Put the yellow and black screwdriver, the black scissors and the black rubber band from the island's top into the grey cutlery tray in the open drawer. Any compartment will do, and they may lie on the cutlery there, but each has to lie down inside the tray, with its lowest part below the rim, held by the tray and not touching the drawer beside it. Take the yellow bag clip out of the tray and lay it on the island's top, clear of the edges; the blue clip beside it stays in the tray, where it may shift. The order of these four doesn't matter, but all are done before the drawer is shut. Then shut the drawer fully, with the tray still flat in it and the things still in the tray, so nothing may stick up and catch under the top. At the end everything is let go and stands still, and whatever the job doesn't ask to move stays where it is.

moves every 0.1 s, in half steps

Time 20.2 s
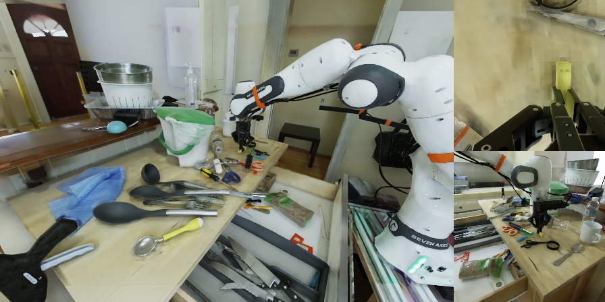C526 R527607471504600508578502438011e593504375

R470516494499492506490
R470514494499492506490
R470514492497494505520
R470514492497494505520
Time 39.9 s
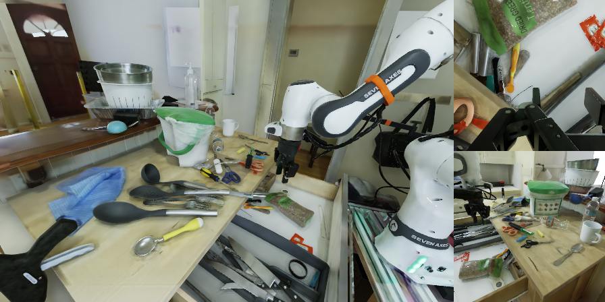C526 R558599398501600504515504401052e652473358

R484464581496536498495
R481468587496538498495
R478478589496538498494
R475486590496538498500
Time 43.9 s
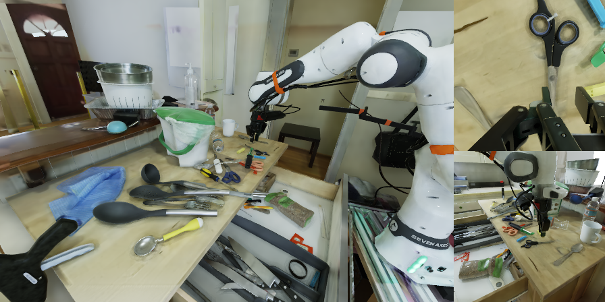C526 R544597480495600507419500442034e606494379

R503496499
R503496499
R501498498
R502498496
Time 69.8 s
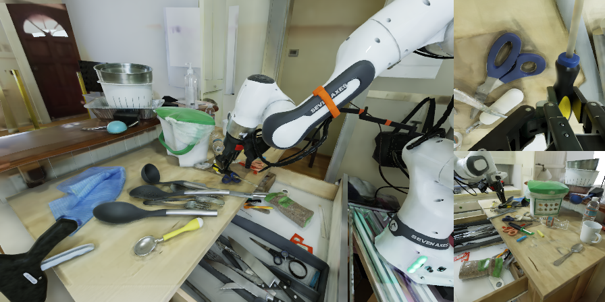C526 R503592395475594522439502421022e620479353

R597490419493494501490
R598492419493494501490
R596492420493494501490
R595494418494496499490
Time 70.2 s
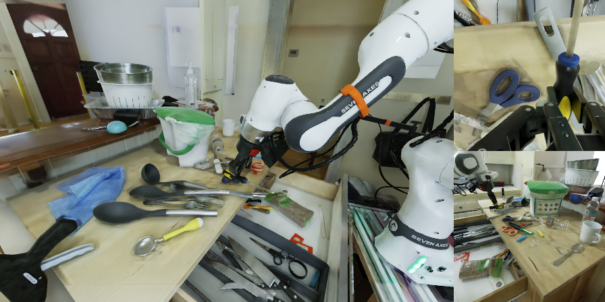C526 R512592387475595520440501420022e629476353

R594496415494496499490
R594498415494496499490
R595508418494494499490
R596516420495494497490
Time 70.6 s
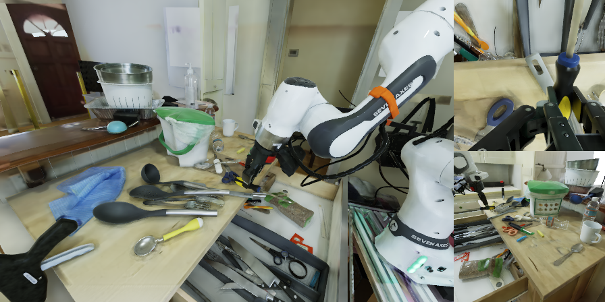C526 R523594375476596517442500419022e639474354

R592522423495494497490
R584538430495494497490
R577552436494494499490
R567560442494494499490
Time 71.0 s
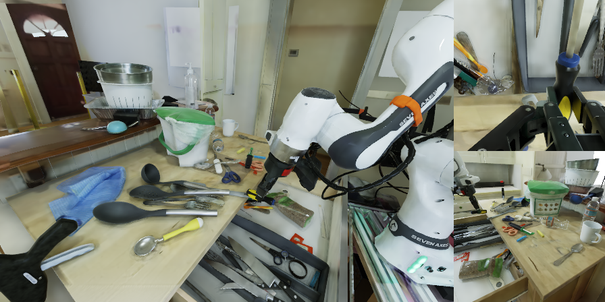C526 R532599367478596515443500418022e644473354

R556572450496496500490
R547580456496496500490
R538586463496496500490
R529594474496496500490
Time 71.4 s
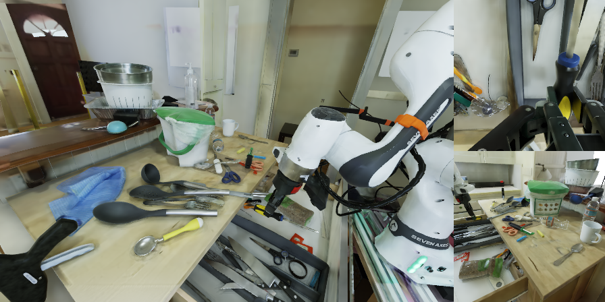C526 R539611360479597512445499417022e640474353

R521600481496496498490
R516600486495496497490
R505602494495496497490
R496602500495496497490
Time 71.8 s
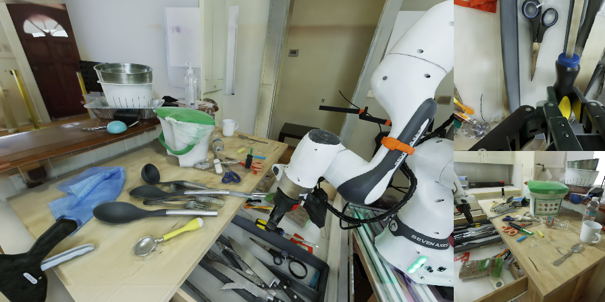C526 R541625358480597510446498416022e627477351

R487598507496496498490
R483598507
R484594505
R488586505
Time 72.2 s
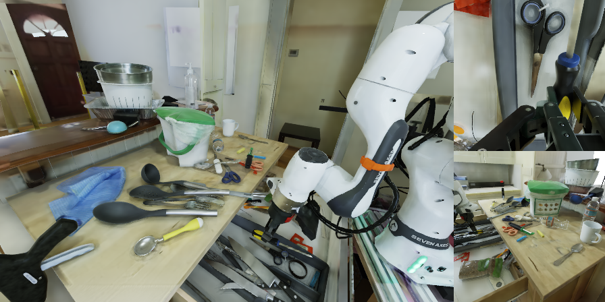C526 R540638359481598509447497415022e612483349

R491572504
R493550501
R494538499
R495530497
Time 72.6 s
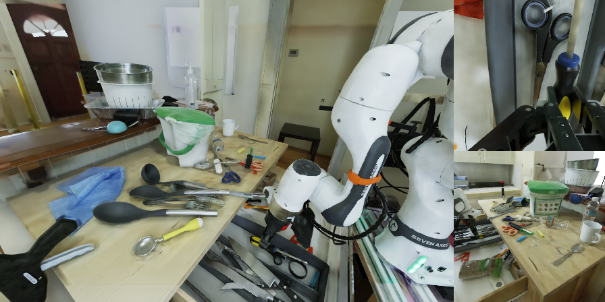C526 R539646360481598509447497415022e603488348

R497524496
R499522497
R502516496
R501516498
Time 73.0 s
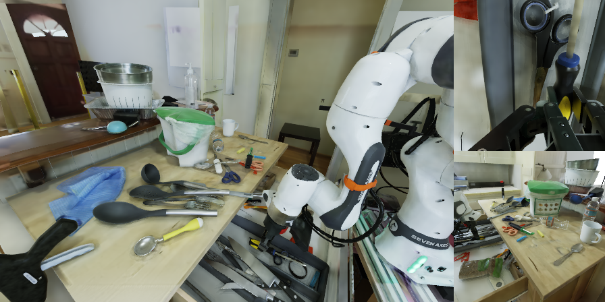C526 R539650360481598509448498415022e599491346

R501516498
R501516498
R501512498
R502508496
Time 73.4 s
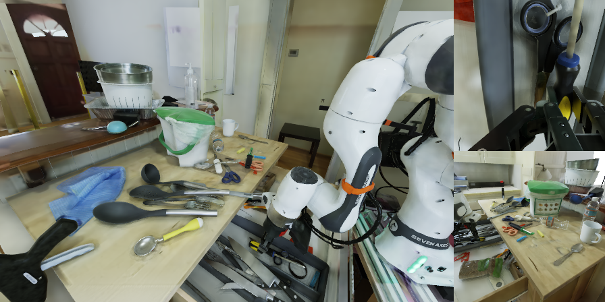C526 R539653360481598509448498415022e597493346

R499502497
R501498498e501500503
R501498498
R502498496497500501514
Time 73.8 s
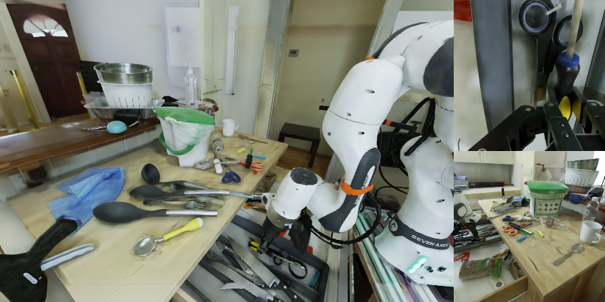C526 R539653360481598509447497415022e596494345

R504498497498498499513
R504498497498498499513
R503498499498500499505
hold
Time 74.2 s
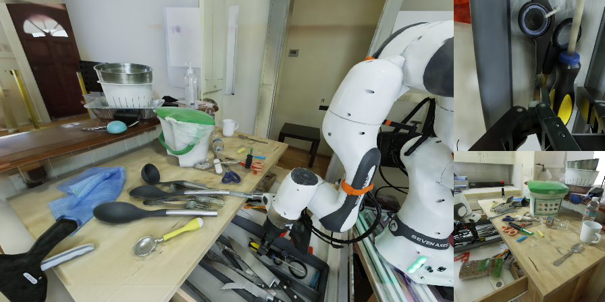C526 R539653359481598508448497415035e596494345

hold
hold
R499496497
R499496497
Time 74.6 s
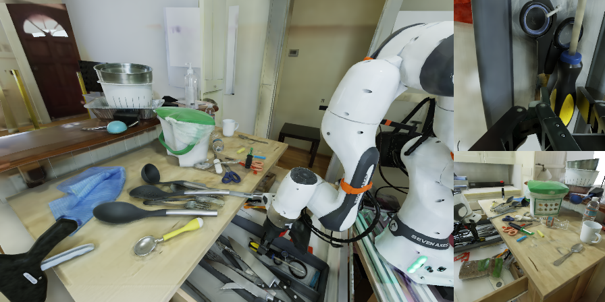C526 R539653360481598508448497415035e596494347

R501496498
R503496499
R503496499
R503498499
R504498500
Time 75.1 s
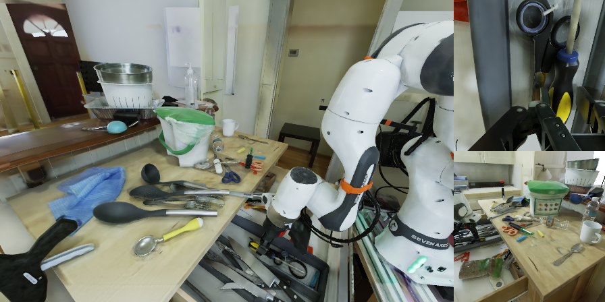C526 R538653359481598507448496415035e596494347

R506500501
R506500501
R506500501
R504500500
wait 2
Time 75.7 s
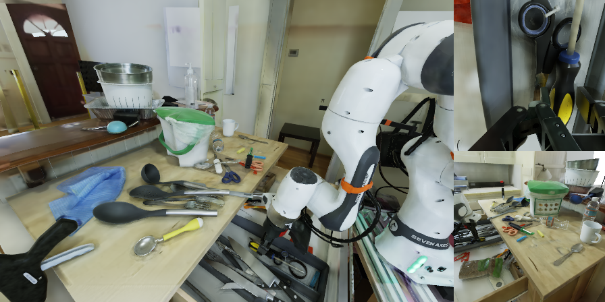C526 R539653360481598508447497415035e597493347

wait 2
R500476500
R500452500
R507410490
R515376483501498503500
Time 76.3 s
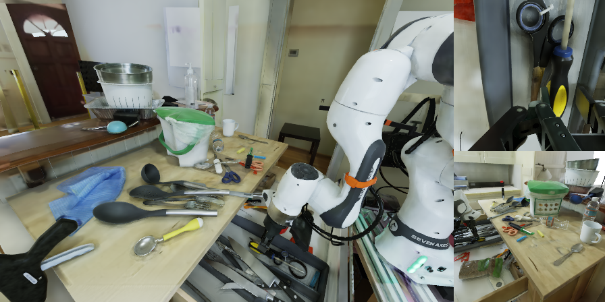C526 R539647359482598508447498415035e603489348

R524374456504494502500
R530382432508492502500
R531410415508492502494
R527432406508492502494
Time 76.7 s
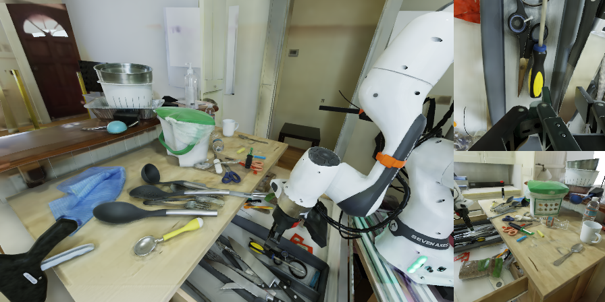C526 R542631349481598511451501413031e620479348

R522448411508494502494
R517454417508494502500
R512456419508494502495
R511456416508492502500
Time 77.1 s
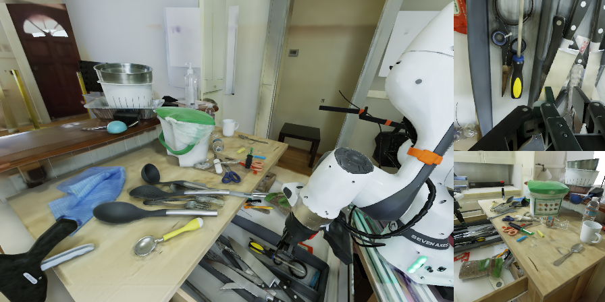C526 R545624337480597515455505411025e629476346

R510456413508492502494
R510454413508492502500
R511456411510492503495
R511458407508494502500
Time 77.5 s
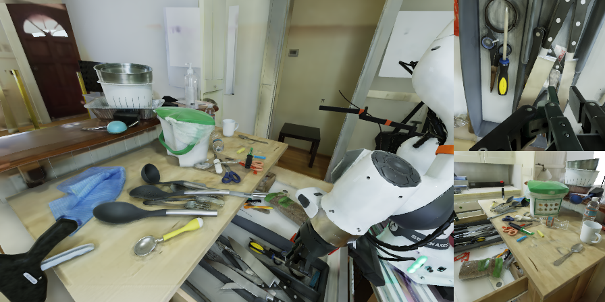C526 R547617325479596520460510409019e636474346

R512462405508494502500
R515468403508494502500
R521474401507494499500
R522478402507494499500
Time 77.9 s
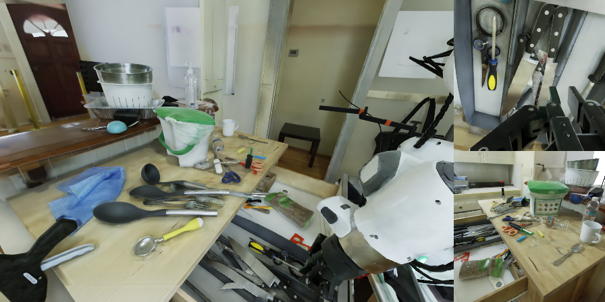C526 R551612312476594524464514408018e640473344

R530484401507494499492
R534488401507494499492
R537492400505494498495
R541496400505494498500
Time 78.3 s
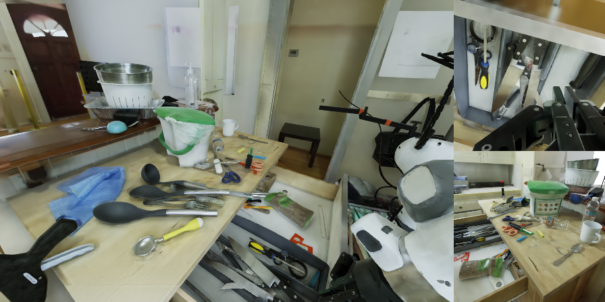C526 R556609300474593528468519407010e642473342

R544502399506494496500
R547506401506494496500
R548516399507492495492
R549522397509492496492
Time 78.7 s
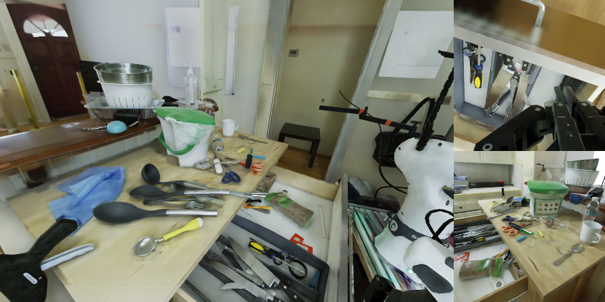C526 R563607290472591531471522407008e643473340

R547528396509494496495
R540554406510492494500
R530580417510492494500
R521594430510492494500
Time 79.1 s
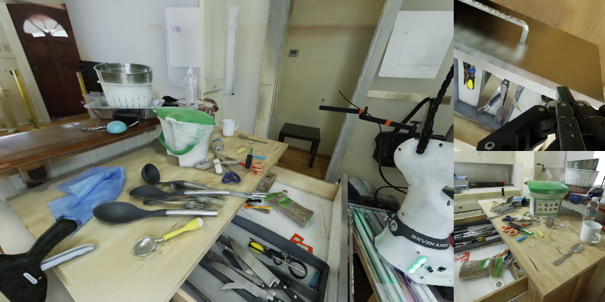C526 R570611278470589534476528407002e639475332

R504610451512492495490
R493618465512492495498
R487620473511492496498
R486620475508492497500
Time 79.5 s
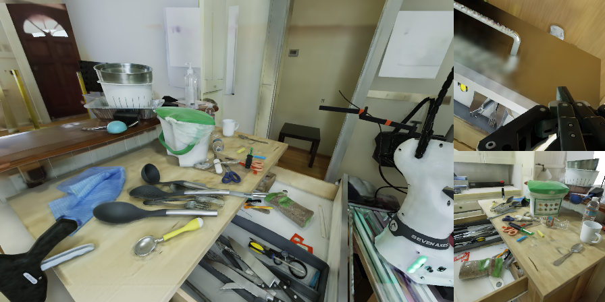C526 R570623277468586540480535409000e630480323

R488614474504492496500
R491604473503492495500
R491592473500494496500
R494580472498494495500
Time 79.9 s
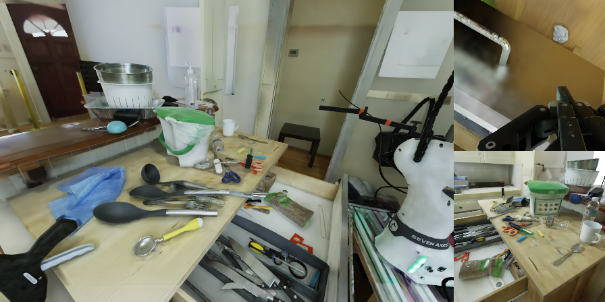C526 R568634278467584543483539410000e623485316

R496566471497496496500
R498558472497496496500
R500554473497496496500
R501554476496496496500
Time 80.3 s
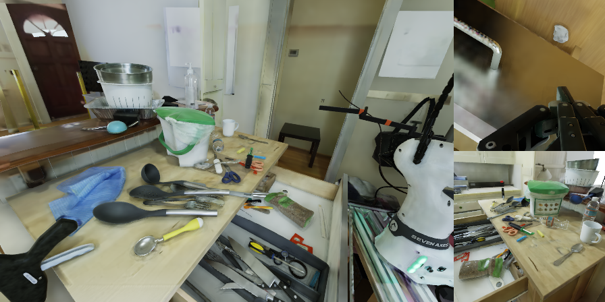C526 R567638277467584544484541410000e620488313

R502554479496496496500
R502554479496498496500
R502554479
R503550477496498496500
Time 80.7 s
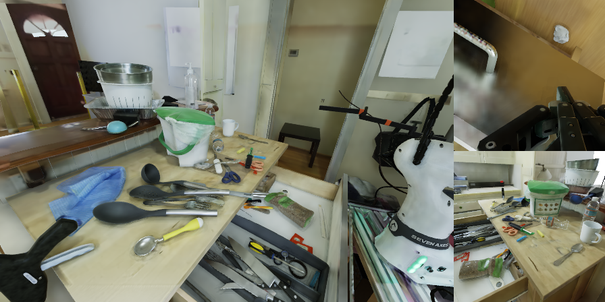C526 R567640278467583544485541410000e619489311

R503544477496496496500
R505540476496498496500
R505536476495498497500
R505534476495498497500
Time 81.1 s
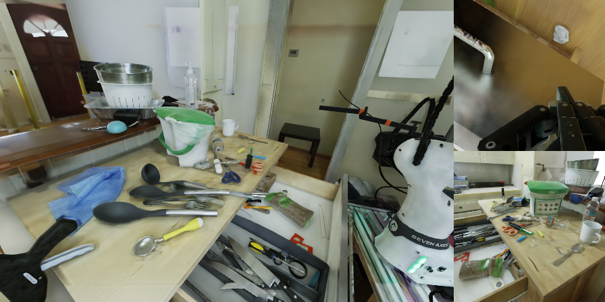C526 R567642277467583544485541410000e618490310

R506534479495498497500
R504530482
R504522488
R499512493
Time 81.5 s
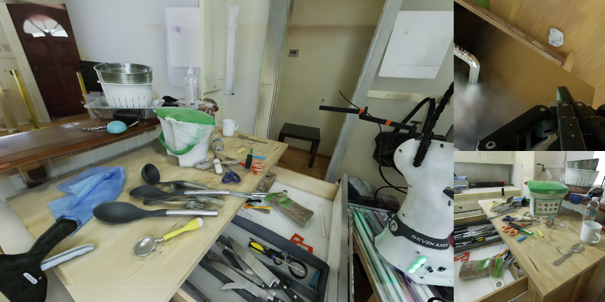C526 R568646275467585542486540409000e617492308

R499502497
hold
R499494502
R501494503
R501494503
R501494503
R501494503
R501494503
R501494503
R501496503
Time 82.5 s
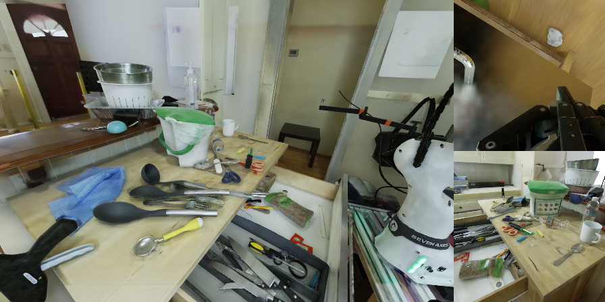C526 R567646274467585542486540409000e617493307

R503496504
R503498504
R504498504
R503500504
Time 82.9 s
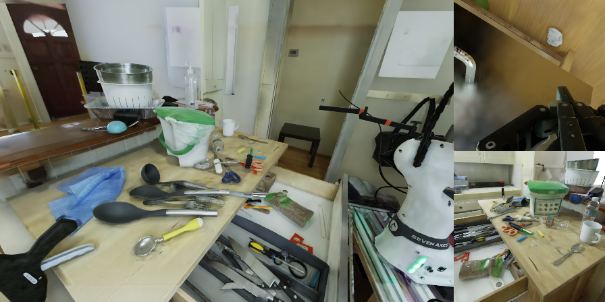C526 R567646275467585542486540409000e617492307

hold
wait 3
R491500504
R484500510
R475500514
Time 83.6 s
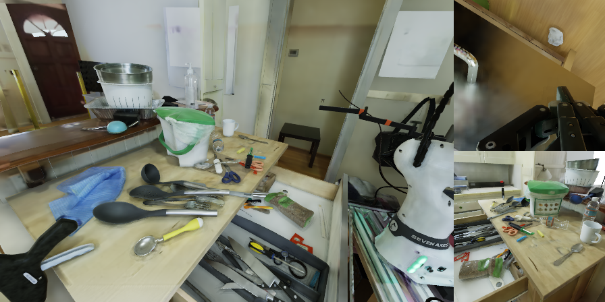C526 R567645275467584542486540409000e617492308

R471500517
R469502518
R467502517
R451502527503496499500
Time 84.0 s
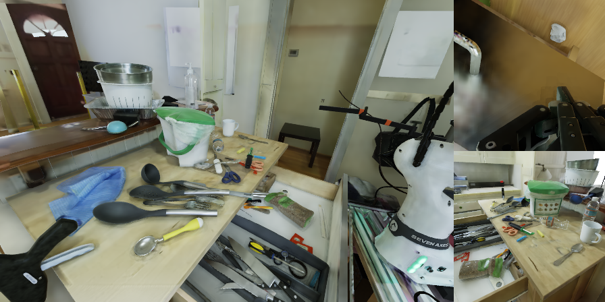C526 R563645278466584543485540410000e616492308

R434502538505494503500
R433502536506494505500
R417502546510494507500
R403504555511496510500
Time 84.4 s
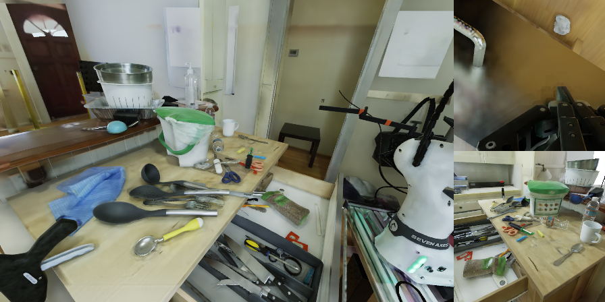C526 R556645283463582543486541410000e615492309

R395506557513498511500
R387508560513498513500
R385508561513498513500
R387510560513498513500
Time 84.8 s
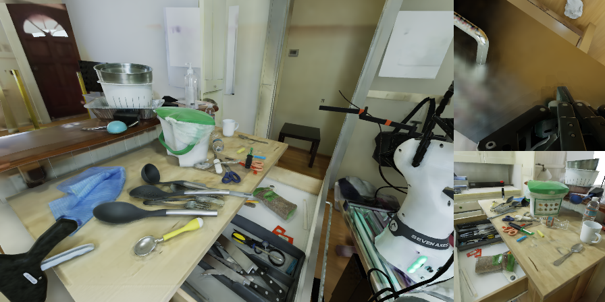C526 R544644291457578546486545412000e612494309

R388510558513498513500
R388510558513498513500
R392510555513498515500
R392512555514498516500
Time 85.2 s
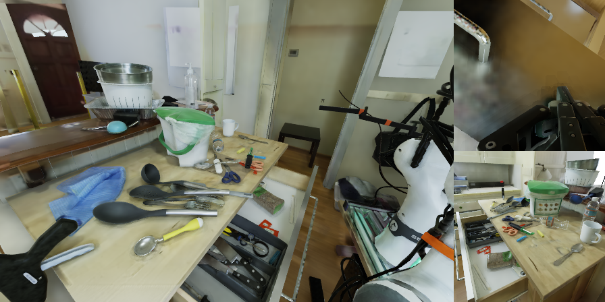C526 R531644299452572549485548414000e608497309

R389512556514498516500
R390512555513498515500
R387512555513498515500
R386510557514498516500
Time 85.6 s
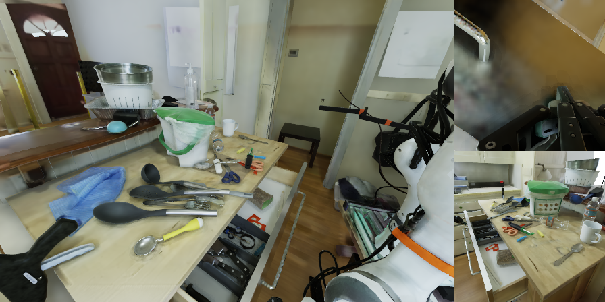C526 R521644306447567552483551416000e605500308

R386510557514498516500
R386510557514498516500e446554500
R384510558513498515500e445554504
R386510557513498515500
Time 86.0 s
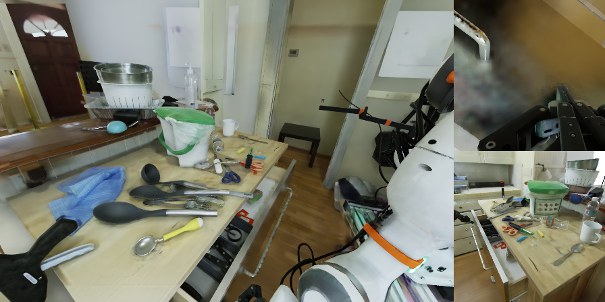C526 R507644314441561554481554418000e600505308

R385510556512498513500
R384510558509500509500
R387510555506500505500
R391512553
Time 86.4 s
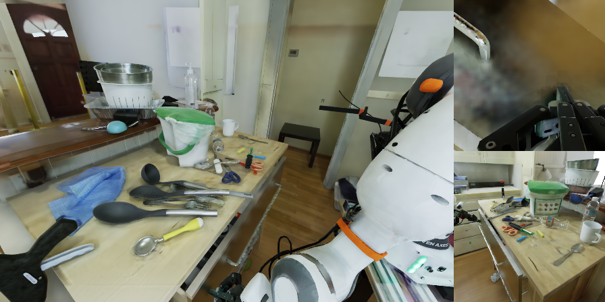C526 R495643322439557556478556420000e595509310

R401512547
R417512537
R434514525
R447516516
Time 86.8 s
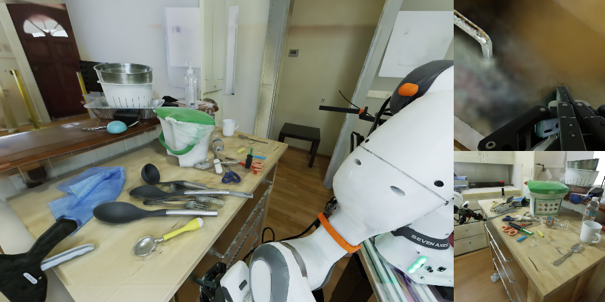C526 R486643328439556556477556420000e591512313

R456518512
R460520509
R460520509
R459520511
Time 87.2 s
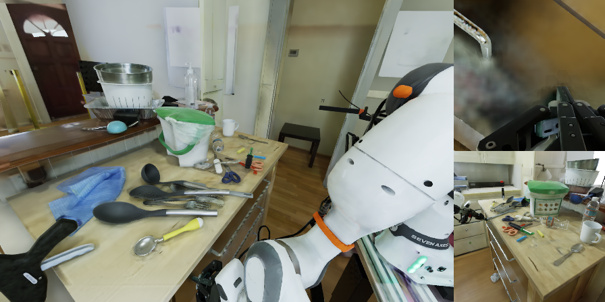C526 R483643329439556556477556420000e590514313

R457518514
R455518513
R460518513
R460518513
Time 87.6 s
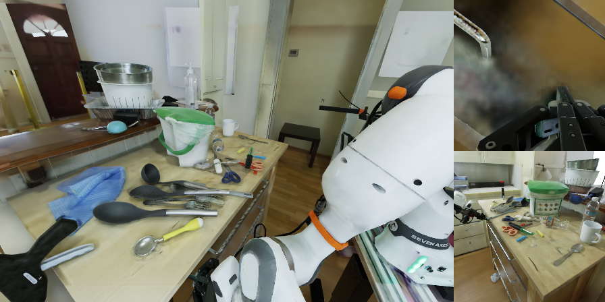C526 R481643330439556556477556420000e589514314

R460518513
R461518512
R462518513
R462518513
R462516513
R462516513
R462516513
R462516513
R462516513
R462516513
R488512496
R513508482
R521508477
